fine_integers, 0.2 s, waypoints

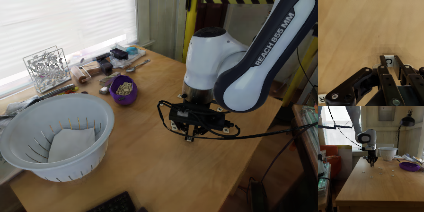R 481 15 24, 2 1 -100, 100 0 2, 17. Camera 471 475 521, 19 -75 -64, -97 -26 1
48088,1526,2361,22135,22164,254,1740

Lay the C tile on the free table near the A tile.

47746,1430,1871,22120,22226,192,620
